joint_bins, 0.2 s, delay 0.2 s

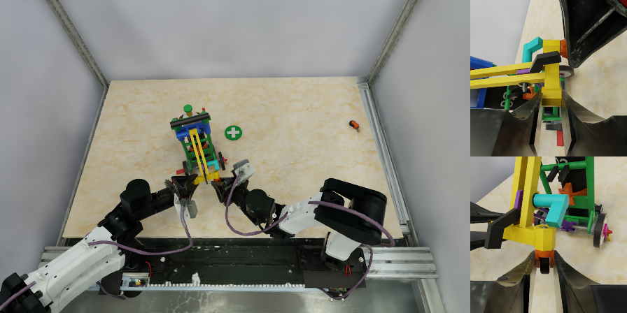R joints 69 92 24 65 26 17, 214 44 133, 74 67 -6, 62 -72 -30, 18. L joints -37 33 11 10 21 57, 207 106 156, 50 -84 -20, -62 -18 -77, 21. Camera -158 -46 946, 49 4 -87, 1 -100 -4

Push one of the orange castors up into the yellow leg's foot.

127 128 128 128 127 128 7 125 127 128 128 123 127 22
